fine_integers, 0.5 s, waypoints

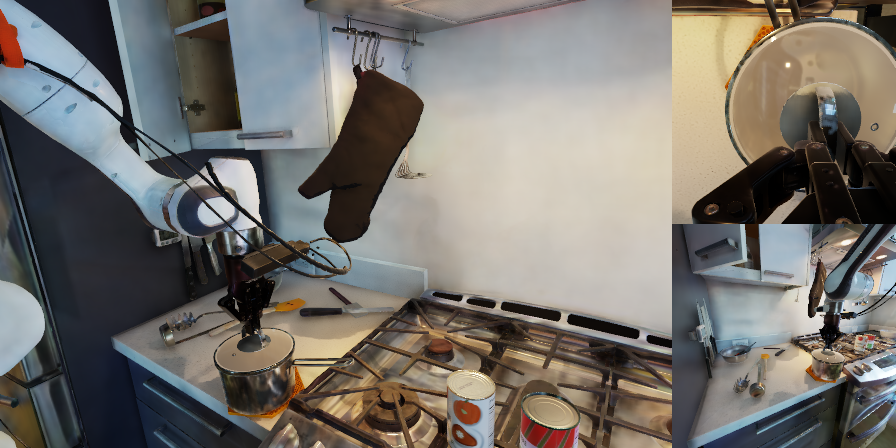R 458 67 165, 0 0 -100, -100 -1 0, 13. Camera -8 -553 568, 75 61 -26, 61 -79 -8
45828,6710,16503,-22303,22124,74,1285

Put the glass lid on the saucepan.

45643,6722,15889,-22364,22112,24,27
